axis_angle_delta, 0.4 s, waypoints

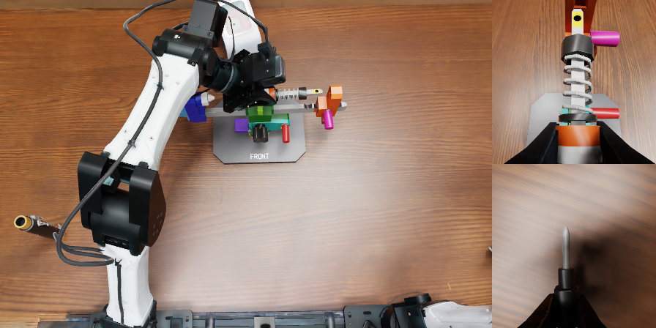R 93 -487 30, 23 16 -96, 38 -92 -6, 14. L 422 -10 177, 0 -75 -66, -100 -1 1, 25. Camera 49 44 896, 31 -1 -95, -2 -100 0

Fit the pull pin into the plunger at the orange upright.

right position: 9.1 0.5 5.2; rotation: 0.47 -0.16 -0.87 28.4; gripper: 0.0
left position: 0.0 0.0 0.0; rotation: 0.24 0.97 0.08 0.1; gripper: 0.0
